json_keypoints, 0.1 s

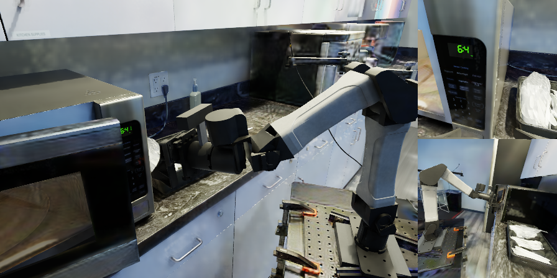R 486 105 179, 96 -23 -15, -23 -97 2, 74. Camera 227 605 503, 27 -87 -41, -96 -29 -1
{"arm": {"points": [370.4, 133.3, 197.8, 496.6, 150.7, 178.6, 474.6, 59.5, 180.4]}}

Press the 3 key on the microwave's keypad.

{"arm": {"points": [361.7, 128.3, 198.5, 488.0, 144.6, 179.4, 465.4, 54.1, 180.5]}}
